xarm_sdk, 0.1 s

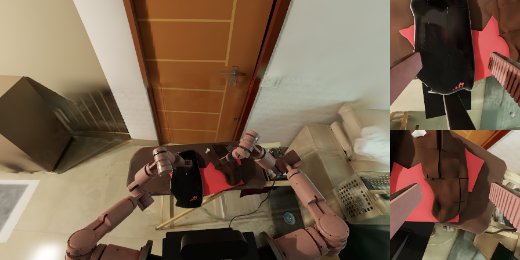R 462 -190 218, 46 -7 -88, 33 -91 25, 81. L 428 90 188, 25 -24 -94, -5 -97 23, 80. Camera -58 46 1129, 62 -4 -78, -7 -100 -1
right.set_servo_cartesian([461.9, -190.1, 218.4, 164.3, -23.3, 26.5])
right.set_gripper_position(844)
left.set_servo_cartesian([427.9, 90.2, 188.4, 166.1, -15.0, 0.8])
left.set_gripper_position(835)

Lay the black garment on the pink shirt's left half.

right.set_gripper_position(848)
left.set_servo_cartesian([427.9, 92.1, 191.6, 166.1, -15.1, 0.7])
left.set_gripper_position(849)
